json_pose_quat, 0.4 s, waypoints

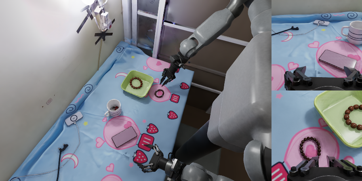R 330 -274 50, 28 35 -89, 80 -60 1, 20. L 302 211 129, 82 -12 -57, -15 -99 0, 89. Camera 266 370 979, 19 -49 -85, -93 -37 1
{"right": {"position": [0.330, -0.274, 0.050], "rotation": [0.100, -0.871, -0.434, -0.208], "gripper": 0.020}, "left": {"position": [0.302, 0.211, 0.129], "rotation": [0.033, 0.882, -0.066, 0.465], "gripper": 0.089}}

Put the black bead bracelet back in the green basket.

{"right": {"position": [0.340, -0.253, 0.012], "rotation": [0.102, -0.875, -0.426, -0.208]}}
